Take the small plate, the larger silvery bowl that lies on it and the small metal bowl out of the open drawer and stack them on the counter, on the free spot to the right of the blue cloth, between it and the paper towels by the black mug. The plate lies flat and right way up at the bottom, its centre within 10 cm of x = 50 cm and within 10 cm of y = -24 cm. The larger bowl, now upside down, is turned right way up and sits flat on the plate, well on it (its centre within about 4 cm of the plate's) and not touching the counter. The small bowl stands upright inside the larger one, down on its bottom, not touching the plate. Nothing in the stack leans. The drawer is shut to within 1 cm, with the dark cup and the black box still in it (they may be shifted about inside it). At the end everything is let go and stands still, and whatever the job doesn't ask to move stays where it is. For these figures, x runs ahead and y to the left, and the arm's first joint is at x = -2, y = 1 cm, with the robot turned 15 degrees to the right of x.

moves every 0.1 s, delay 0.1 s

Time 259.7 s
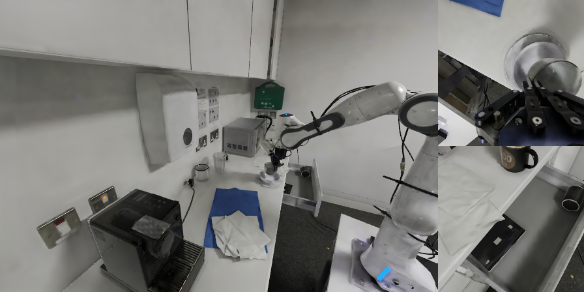C521 R581625469498599513484487598005e653519373

R500502501
R500501502
R500501502
R500501502
R499501502
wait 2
R498510502
R498517503
R498519503
R498520503
R499518503
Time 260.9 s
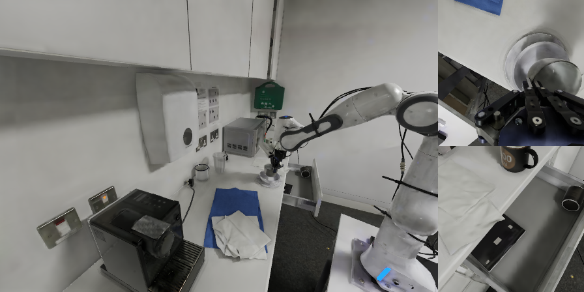C521 R581628469498599513484487598005e652519375

R499515503
R499513503
R499510502
R499510502
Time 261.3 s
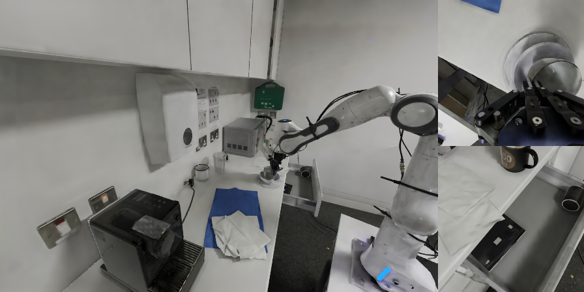C521 R581633470498599512484488598005e651520377

R499510501
R500509501
R500507501
R500504501
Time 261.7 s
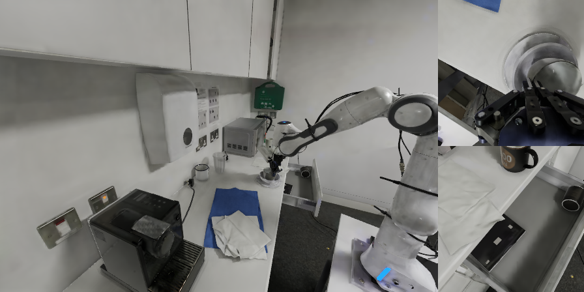C521 R581635470498599512484488598005e650520378

R499502501500501500517
R499501500500501500517
R499501500500501500516
R499501500500501500507
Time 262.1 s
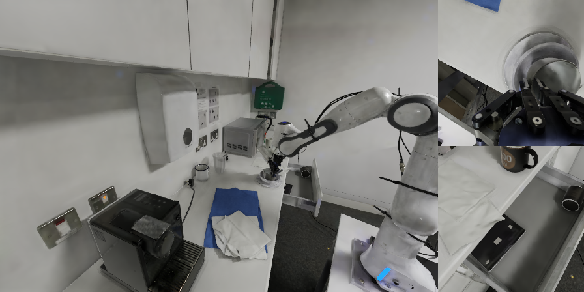C521 R581636470498599512484488598018e650520378

hold
hold
hold
hold
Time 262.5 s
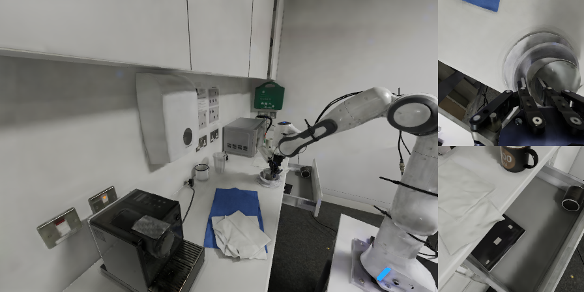C521 R581636470498599512485487598022e650520378

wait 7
R501477498
R501454495
R516451493500502504500
R531455490499505507500
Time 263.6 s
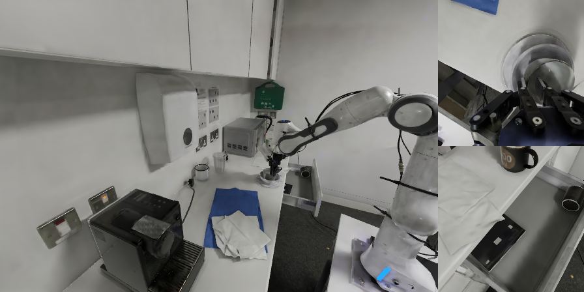C521 R580631471498599513485486598022e651520377

R535470488498505507500
R544486486497505509500
R548497484497505511500
R552502485497506513500
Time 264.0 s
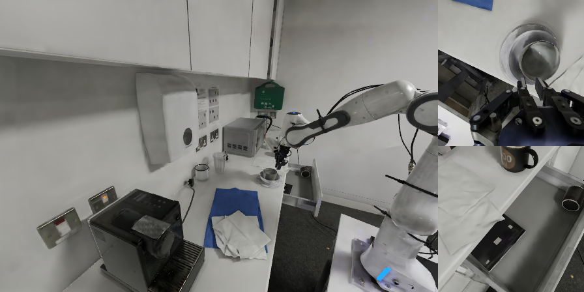C521 R588622471493599514493485599022e658518370

R540502487499504510500
R540503488499504510500
R539504489500504512500
R544506491500505513500
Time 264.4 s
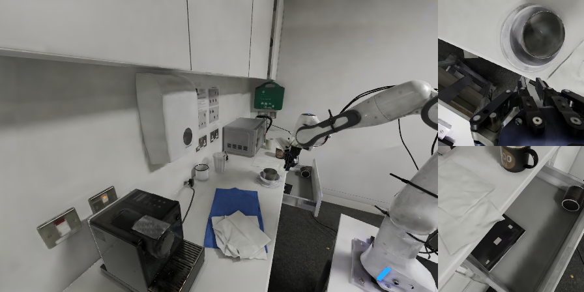C521 R601624470485598514501486599022e664517364

R535504491500503510500
R536505492500503510500
R535507493500503511500
R540510496501504512500
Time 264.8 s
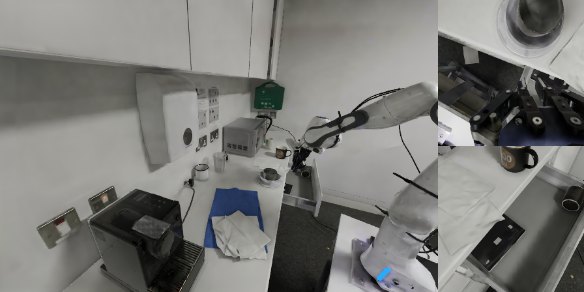C521 R612627470478596514508487599022e668517361

R533508495501503509500
R534509496501503509500
R534509496501504510500
R538511498501504512500
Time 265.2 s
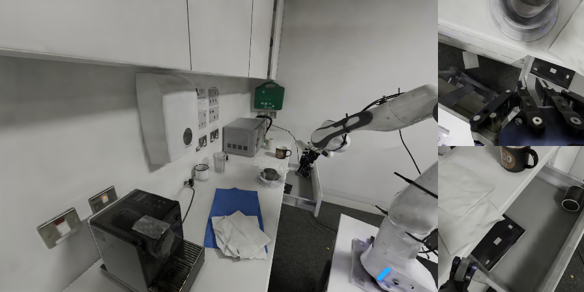C521 R623631471471595516514488598022e671517360

R530508497501503510500
R532509497501503510500
R532509498502504510500
R537512500502505511500
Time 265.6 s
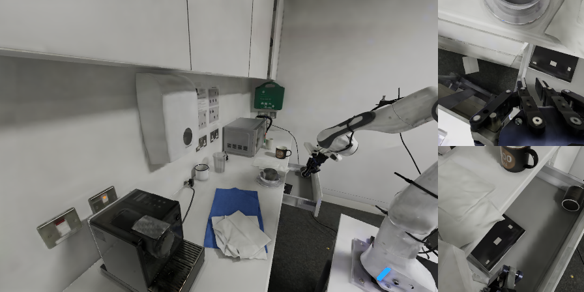C521 R634635472464592517520490597022e674517360

R529509499502503509500
R530511500501503509500
R531513502501504509500
R536516503501505510500
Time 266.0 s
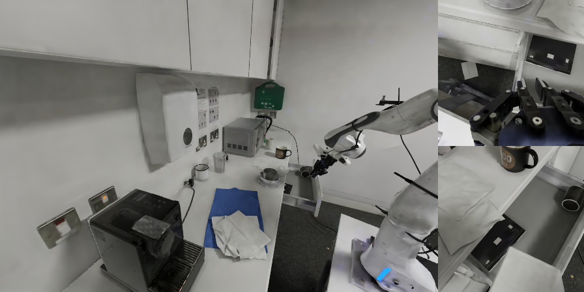C521 R645638473458589520526491596022e676518361

R527513502501503508500
R527512502500502509500
R528512504500503510500
R533513508501504511500
